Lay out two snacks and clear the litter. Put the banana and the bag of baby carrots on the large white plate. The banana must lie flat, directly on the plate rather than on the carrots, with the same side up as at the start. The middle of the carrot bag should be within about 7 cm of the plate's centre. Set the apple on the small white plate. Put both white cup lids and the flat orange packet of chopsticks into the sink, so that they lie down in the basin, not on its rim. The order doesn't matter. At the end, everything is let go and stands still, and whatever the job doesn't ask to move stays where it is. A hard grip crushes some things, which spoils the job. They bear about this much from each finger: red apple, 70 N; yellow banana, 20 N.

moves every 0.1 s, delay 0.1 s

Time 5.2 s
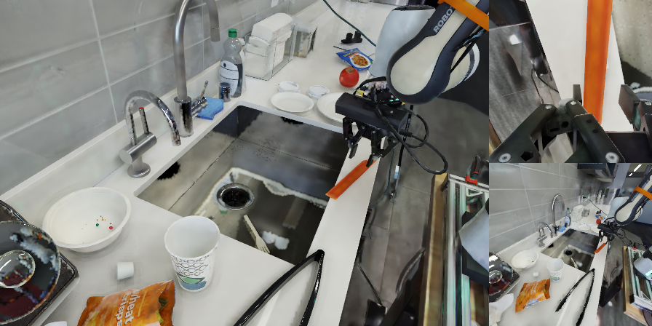C538 R580621411500600499426501567044e622462362

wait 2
R500502500
R500505500
R500507500
R500509500
R500510500
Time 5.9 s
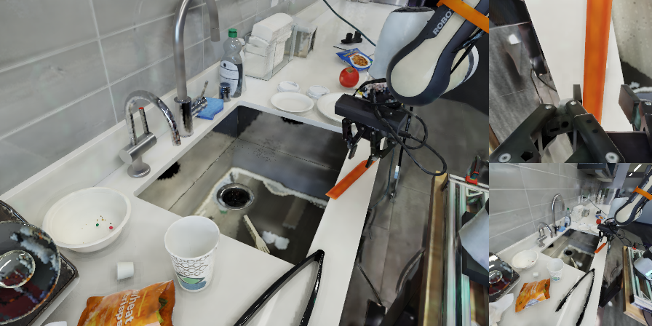C538 R580622411500600500426500567044e621462363

R499510500
R499510500
R499510500
R499509500
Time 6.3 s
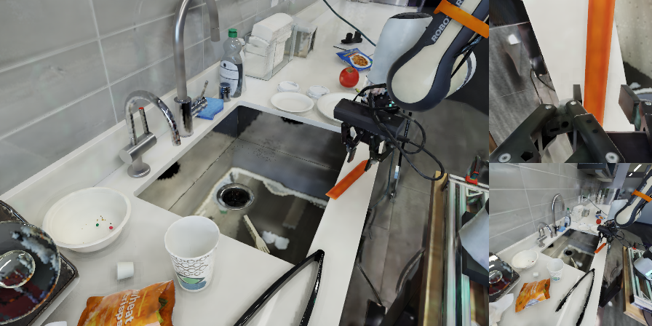C538 R580624411500600500426500567044e619463367

R499510501
R499510501
R500510502500499500500
R501510502
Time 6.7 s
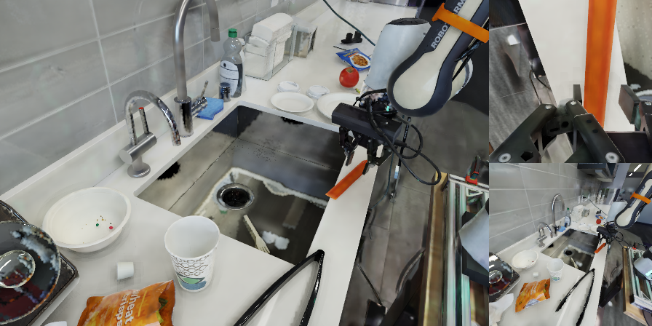C538 R579627411500600500426500567044e617464371

R502510502
R502509502
R501508501
R500508501
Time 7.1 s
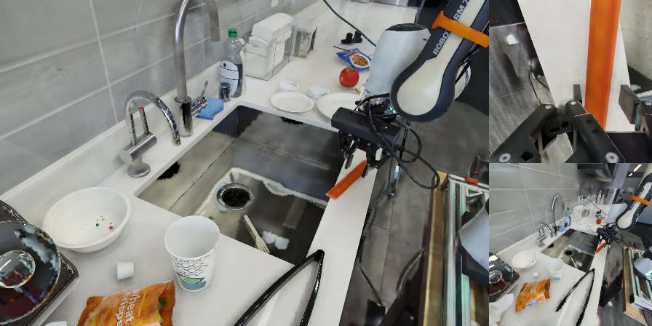C538 R580629411500600500425500566044e616465374

R499507500
R499505500
R499504500
R499503500
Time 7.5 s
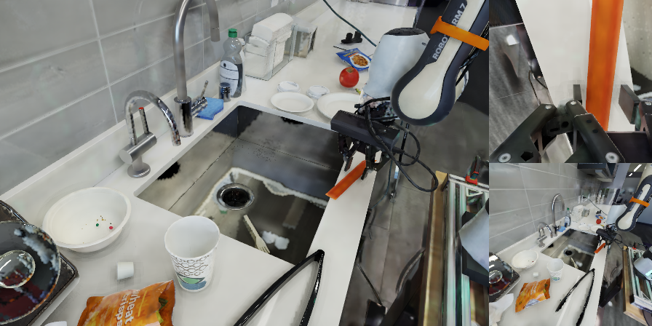C538 R580631411500600499425500567044e615466377

R499503501
R500503501
R500503500
R500502500
